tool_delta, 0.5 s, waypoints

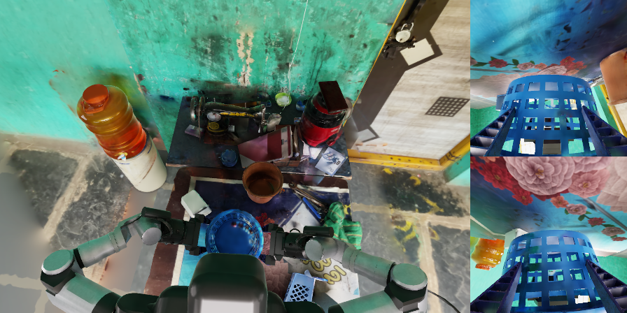R 71 1142 263, -67 70 24, -13 20 -97, 85. L -107 1139 287, 71 70 7, 11 -21 97, 87. Camera 1274, -1 87 50, 100 1 0

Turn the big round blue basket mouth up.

R494498506483498515499 L494499507518498484498
